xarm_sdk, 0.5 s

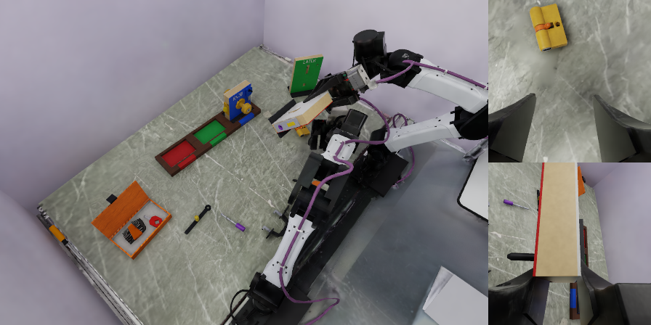R 198 -106 328, 23 95 -21, 78 -5 63, 30. L 184 -219 71, 63 -45 -64, -66 -75 -12, 69. Camera -47 446 939, 36 -41 -84, -75 -67 0
right.set_servo_cartesian([198.1, -105.7, 328.3, 108.8, -48.4, 151.8])
right.set_gripper_position(283)
left.set_servo_cartesian([183.7, -219.4, 71.0, -169.4, -49.7, -49.5])
left.set_gripper_position(648)

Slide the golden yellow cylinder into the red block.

right.set_gripper_position(0)
left.set_servo_cartesian([224.6, -236.3, 61.5, -165.8, -57.1, -41.6])
left.set_gripper_position(649)
